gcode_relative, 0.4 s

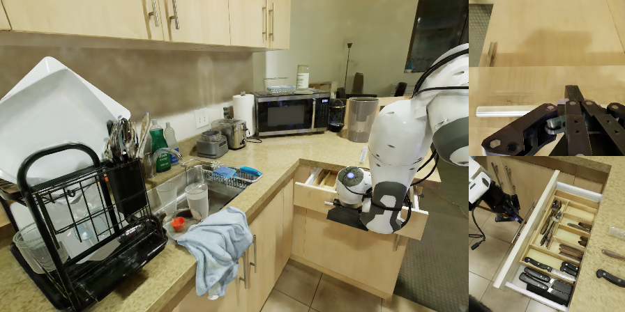R 510 -224 -97, 8 -62 -78, 99 12 1, 0. Camera 324 675 498, 63 -69 -37, -75 -66 -6

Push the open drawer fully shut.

G91 G1 X4.5 Y-32.5 Z0.1 A0.0 B0.0 C0.2 S0.0
